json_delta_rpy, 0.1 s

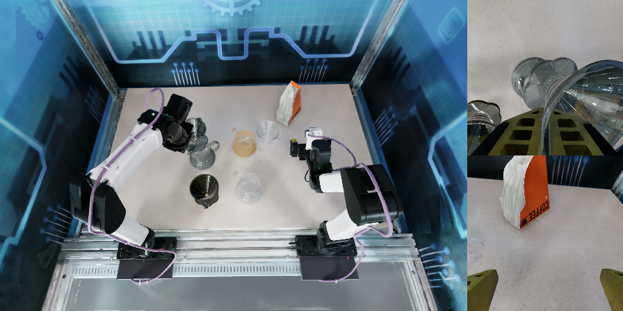R 381 -289 88, 91 -5 -41, -1 -99 11, 93. L 333 169 184, 38 -6 -92, 84 -39 37, 5. Camera -157 -12 941, 49 2 -87, -1 -100 -2

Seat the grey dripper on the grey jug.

{"left": {"position": {"x": 0.7, "y": -2.6, "z": -0.7}, "rotation": {"roll": 0.0, "pitch": 0.0, "yaw": -0.2}, "grip": 0.00}}
